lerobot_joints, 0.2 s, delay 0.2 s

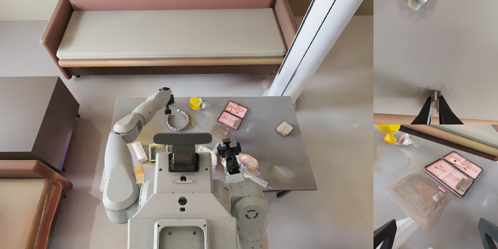R joints 32 -13 1 126 4 -28 -1, 438 -251 116, 92 0 -40, 11 -96 26, 89. L joints 65 18 -88 -40 -61 -39 39, 806 141 16, 31 3 -95, -13 99 -2, 8. Camera -168 -16 1382, 50 1 -86, 0 -100 -1
{"right_j1.pos": 32.1, "right_j2.pos": -12.8, "right_j3.pos": 0.7, "right_j4.pos": 125.6, "right_j5.pos": 4.4, "right_j6.pos": -27.5, "right_j7.pos": -1.0, "right_grip.pos": 99, "left_j1.pos": 65.0, "left_j2.pos": 17.6, "left_j3.pos": -88.3, "left_j4.pos": -40.3, "left_j5.pos": -60.9, "left_j6.pos": -38.8, "left_j7.pos": 38.6, "left_grip.pos": 9}

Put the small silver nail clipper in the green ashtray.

{"right_j1.pos": 32.1, "right_j2.pos": -12.8, "right_j3.pos": 0.7, "right_j4.pos": 125.6, "right_j5.pos": 4.4, "right_j6.pos": -27.5, "right_j7.pos": -1.0, "right_grip.pos": 99, "left_j1.pos": 65.4, "left_j2.pos": 24.5, "left_j3.pos": -85.3, "left_j4.pos": -55.0, "left_j5.pos": -54.9, "left_j6.pos": -37.2, "left_j7.pos": 50.3, "left_grip.pos": 0}
